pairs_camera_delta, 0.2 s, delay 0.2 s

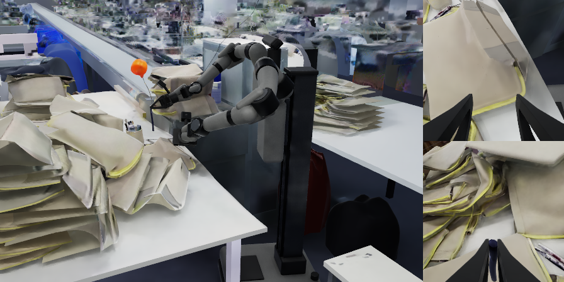R -298 -172 2127, -86 42 -29, -31 1 95, 8. L -123 4 1849, -14 25 96, 99 7 13, 43. Camera 812, 0 -94 -34

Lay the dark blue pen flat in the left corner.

R: position x=+16 y=+9 z=-20 rotation rx=+0.7 ry=-6.0 rz=+1.3 grip=-8 | L: position x=-11 y=-7 z=+8 rotation rx=+4.8 ry=-0.4 rz=+0.9 grip=+1
